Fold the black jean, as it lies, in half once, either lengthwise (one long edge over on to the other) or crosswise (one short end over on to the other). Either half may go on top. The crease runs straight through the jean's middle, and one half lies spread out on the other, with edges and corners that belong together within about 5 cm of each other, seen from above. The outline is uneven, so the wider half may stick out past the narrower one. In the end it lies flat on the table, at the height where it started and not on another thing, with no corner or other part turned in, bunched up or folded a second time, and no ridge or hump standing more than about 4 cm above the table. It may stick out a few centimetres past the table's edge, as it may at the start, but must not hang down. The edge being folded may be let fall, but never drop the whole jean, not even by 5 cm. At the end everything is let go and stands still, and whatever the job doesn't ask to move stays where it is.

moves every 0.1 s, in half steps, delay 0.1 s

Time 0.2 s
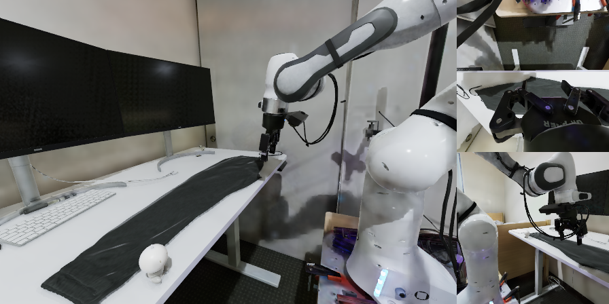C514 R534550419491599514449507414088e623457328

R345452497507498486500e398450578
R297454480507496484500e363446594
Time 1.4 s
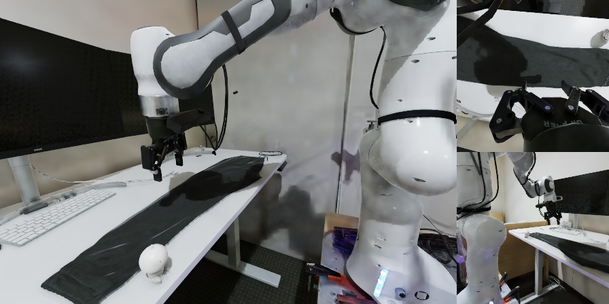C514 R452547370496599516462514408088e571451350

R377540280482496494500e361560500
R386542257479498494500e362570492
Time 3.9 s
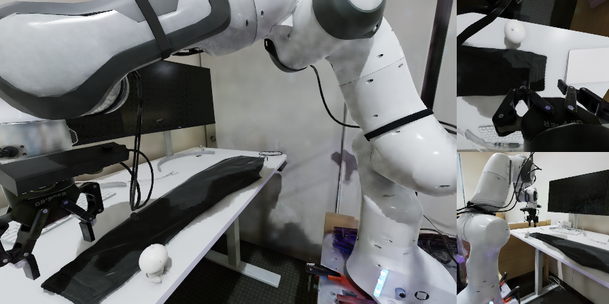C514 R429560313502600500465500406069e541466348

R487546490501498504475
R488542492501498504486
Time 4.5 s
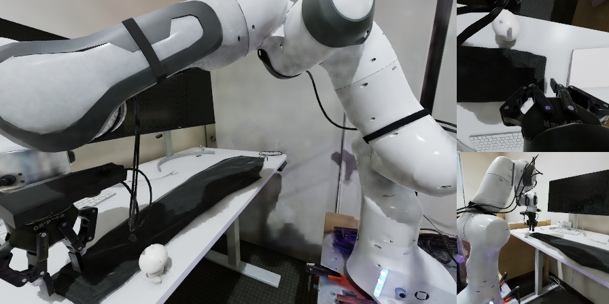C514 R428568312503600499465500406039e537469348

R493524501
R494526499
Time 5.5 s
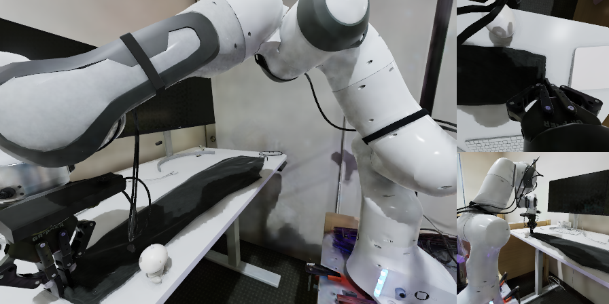C514 R427571311502600499465500406009e536471348

R500504503503498503492
hold
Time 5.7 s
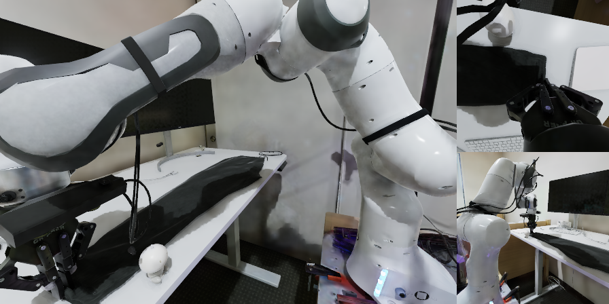C514 R427572311501600499465500406009e536471348

R500496503
R500496503
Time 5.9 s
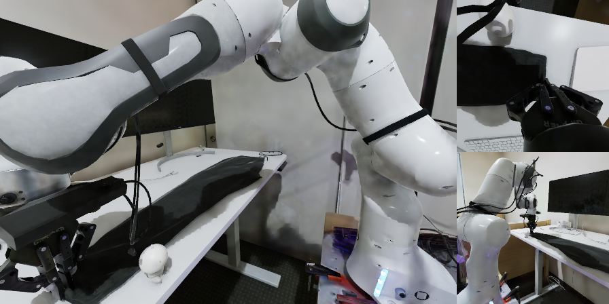C514 R427573311501600500465500406009e536471348

R500496503
R503496503
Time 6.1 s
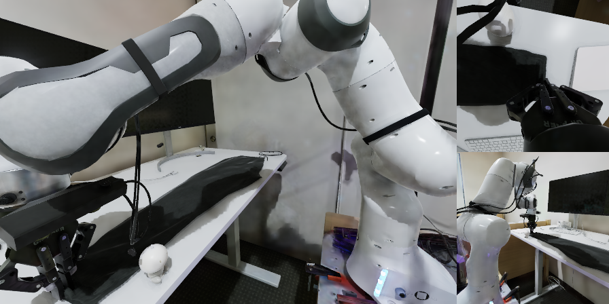C514 R427573311501600500465500406009e536471347

R503496503
R503496503
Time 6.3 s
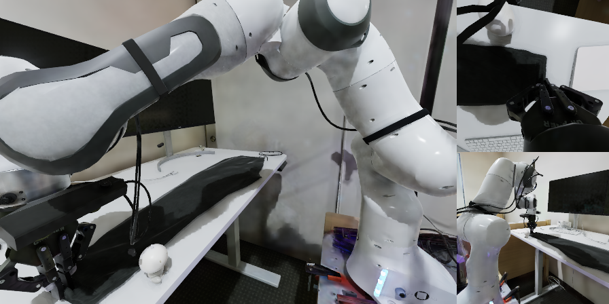C514 R427573311500600500465500406009e536471347

R503496503
hold
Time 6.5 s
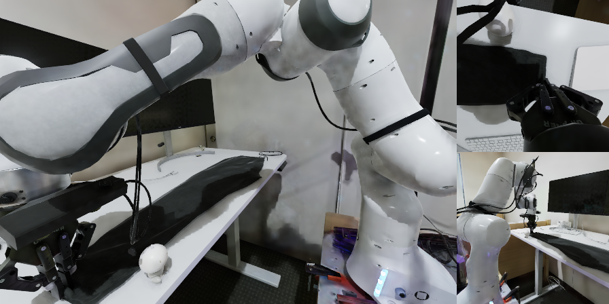C514 R427572311500600500465500406009e536471347

hold
hold
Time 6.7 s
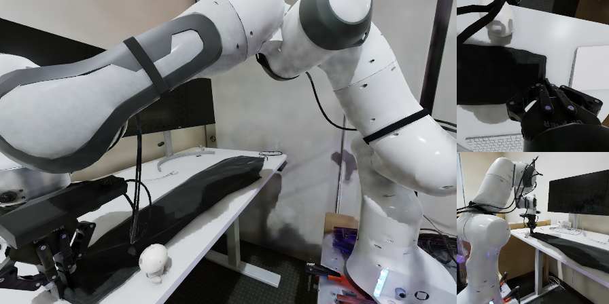C514 R427572311500600500466500406009e536470347

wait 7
R495478504499502498492
R491454508499504498492
R490408516500504500492
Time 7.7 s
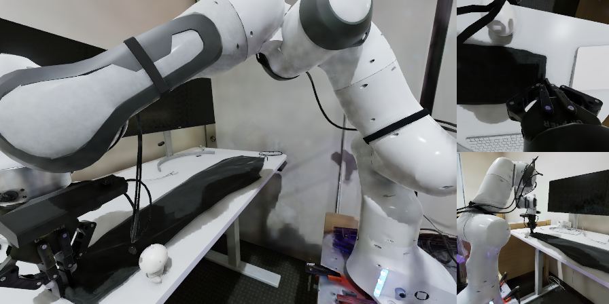C514 R427571312500600500466500406009e537470347

R491368523
R504346533498504504492
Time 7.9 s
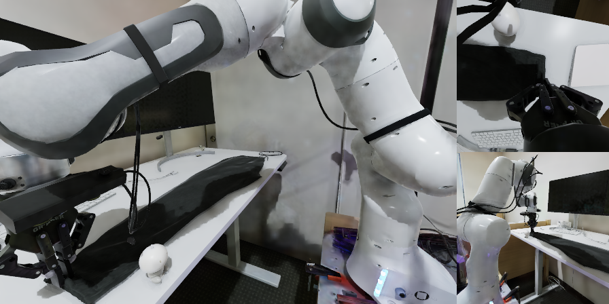C514 R426566313500600502465501406009e538469347

R516338541
R530346553498502504492
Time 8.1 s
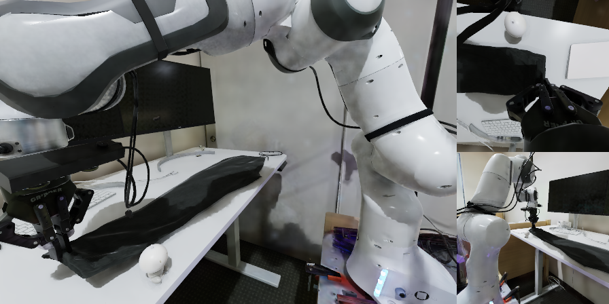C514 R426554316498600502464502407009e542466348

R538354559
R543366568497502503492
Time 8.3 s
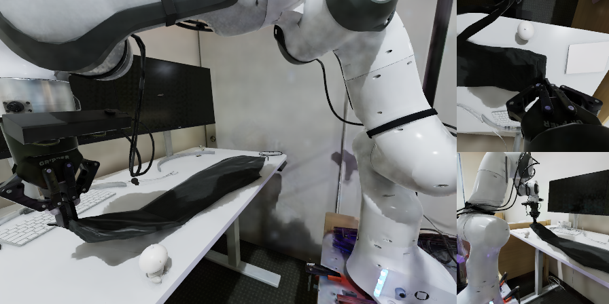C514 R429542321497600503464502407009e547462348

R545376574
R548382580495502504492
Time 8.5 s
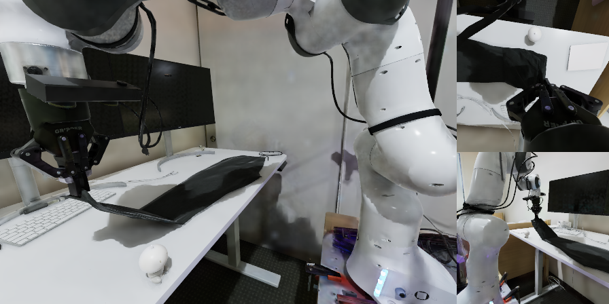C514 R432532328496600504463502407009e552458349

R549386582495502504492
R553390583497502505492
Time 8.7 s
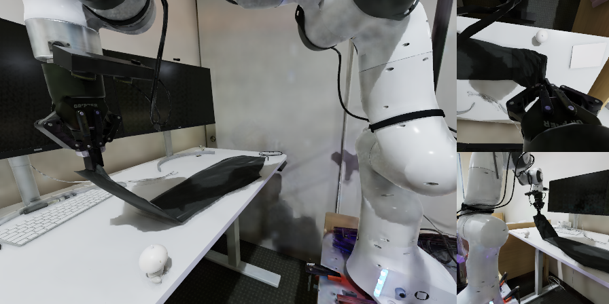C514 R434525333496600504462502407009e556456349

R554392585497502505492
R557396588497502505492
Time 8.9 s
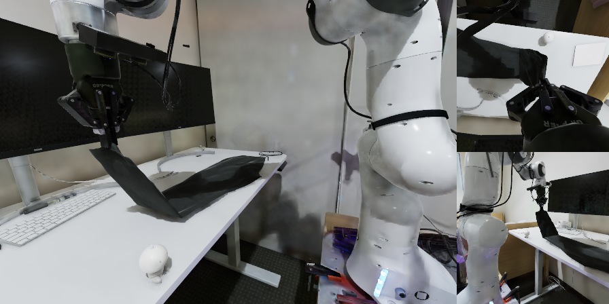C514 R438516341495600504461502408009e561454350

R558398590497502505492
R558404592497502505492
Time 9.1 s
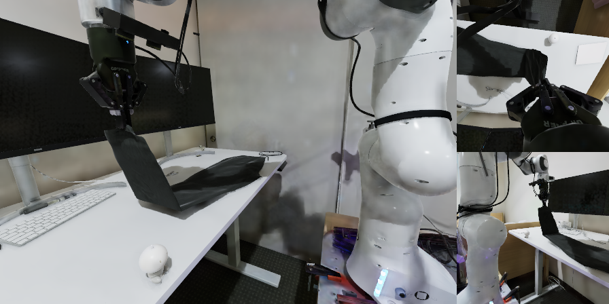C514 R444506351494600505460502408009e568452350

R557408595
R548424584495502504492
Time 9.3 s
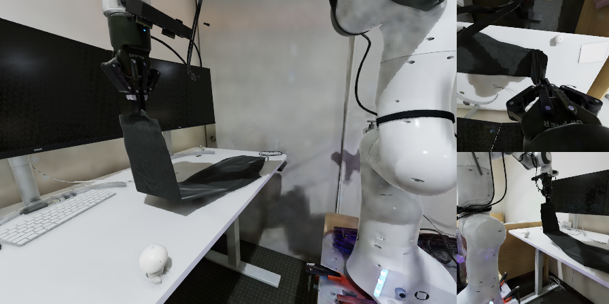C514 R449498360493600505459502409009e572451349

R538436572
R529446561497500503492
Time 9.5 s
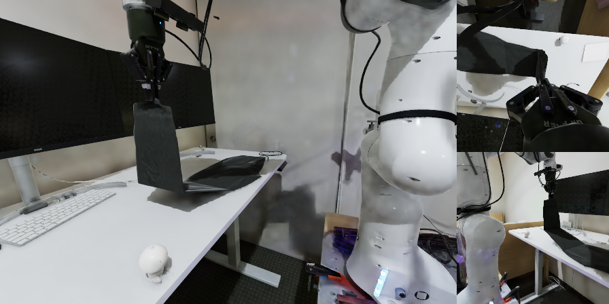C514 R454493368492600506458502409009e576450349

R516460539
R515460540497500503492
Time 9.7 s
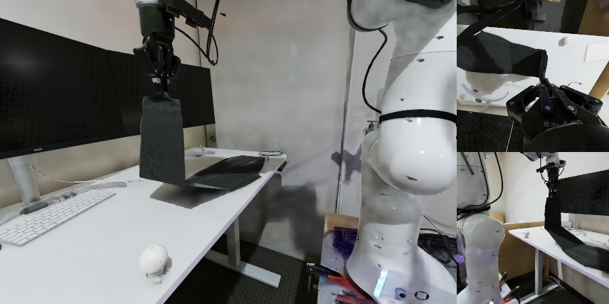C514 R458489374492599506458502409009e578449349

R517458546
R521454558494502502492
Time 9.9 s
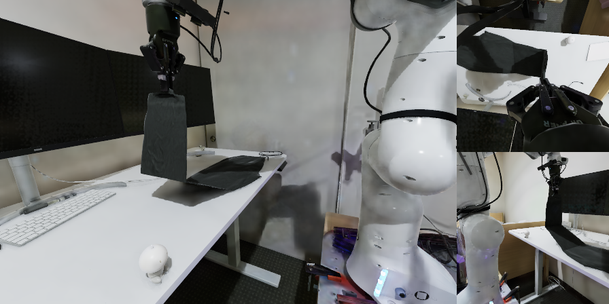C514 R459488377491599507458502409009e579449349

R515460547494500502492
R516460551
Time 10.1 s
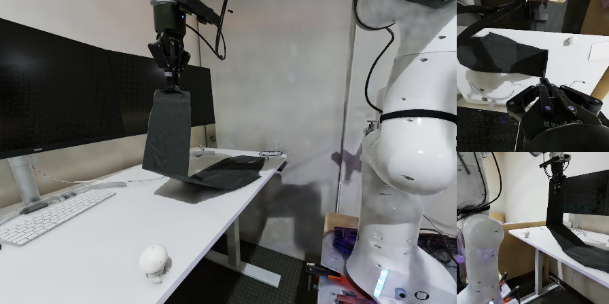C514 R463485383491599507457502410009e580449350

R516462554497500503492
R519460562497502503492
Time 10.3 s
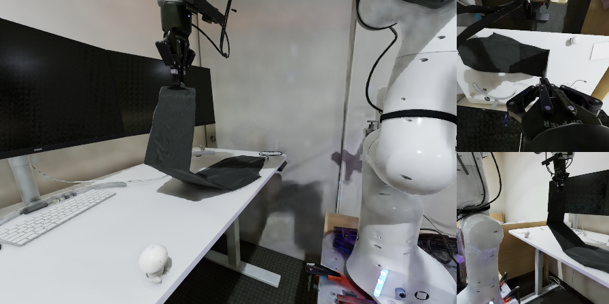C514 R466482388491599506456502410009e581449350

R514466548
R515468553
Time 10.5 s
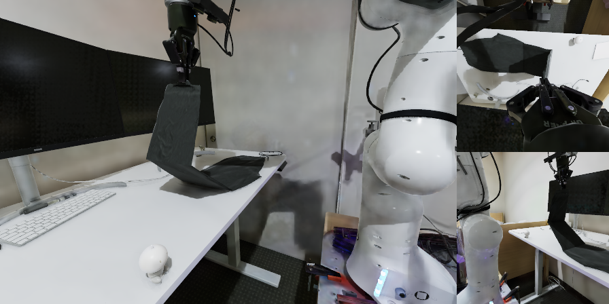C514 R468480393491599507456502410009e582449350

R516468557495502504492
R520468566
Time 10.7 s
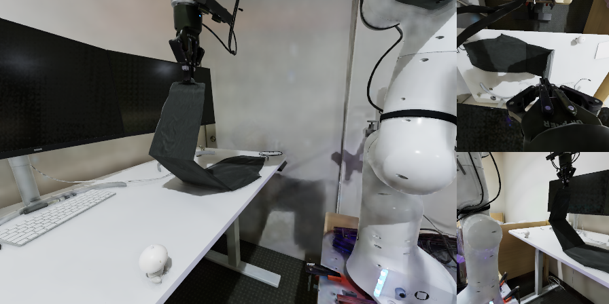C514 R471479397491599507455502411009e583449351

R513472554
R513474557
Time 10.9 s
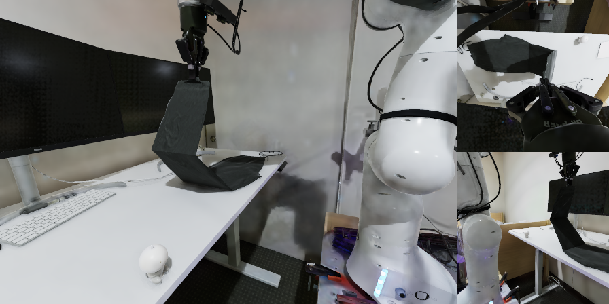C514 R474477403491599507454502411009e583449351

R514476561496502501492
R517476569
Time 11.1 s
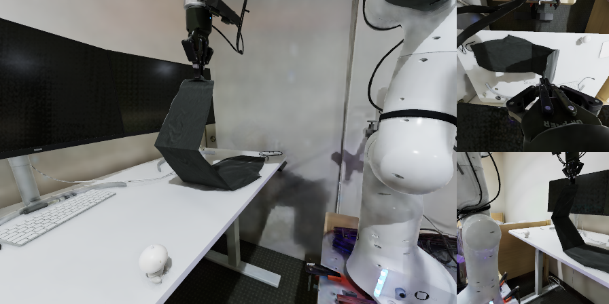C514 R477476408491599507454501411009e583449352

R508480558
R508484561
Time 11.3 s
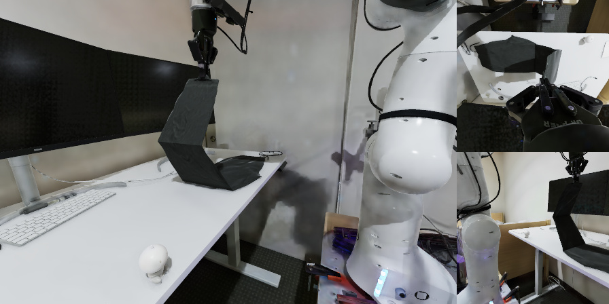C514 R481474413491599507453502412009e584449353

R508488566496500501492
R511490576
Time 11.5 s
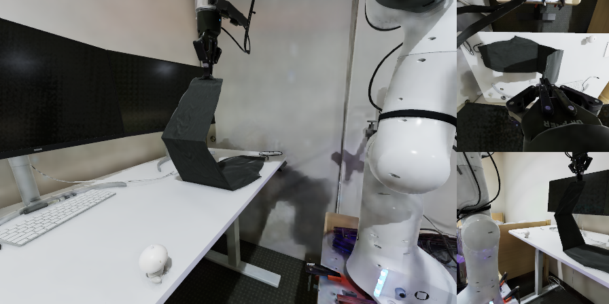C514 R484473418490599507453501412009e584449353

R504492564496502501492
R505494566
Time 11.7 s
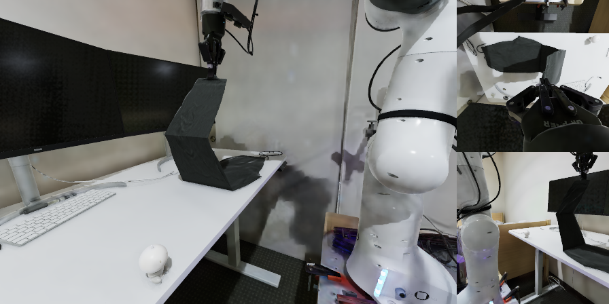C514 R487473423491599507452501412009e584449354

R506498570
R509498578497502500492
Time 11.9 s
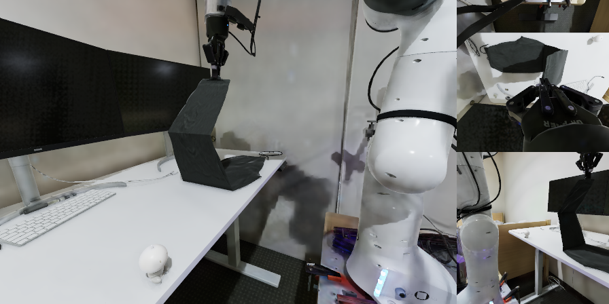C514 R489473427491599507452501412009e583449355

R502498566
R503502570
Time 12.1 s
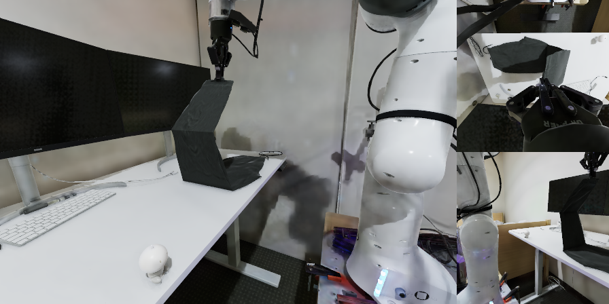C514 R493474434491599507451501413009e583449357

R503506573
R508508582496502501492
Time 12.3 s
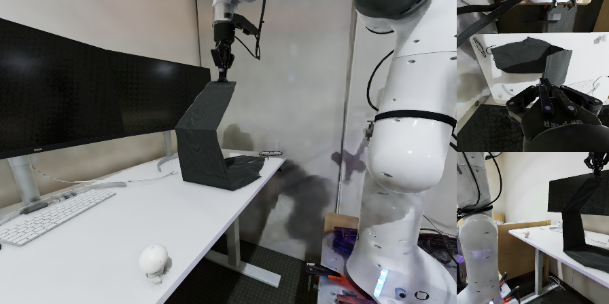C514 R495474438491599507451502413009e582449358

R500506570
R501510574
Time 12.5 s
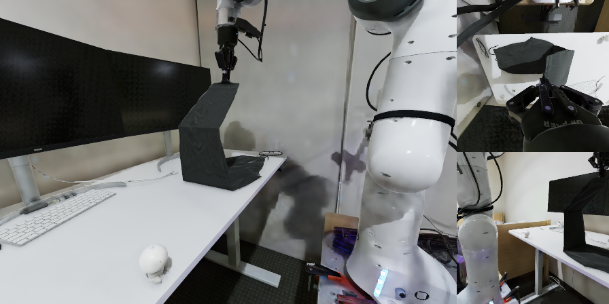C514 R498475444492599506450501413009e582450360

R502514576
R506518583498502501492
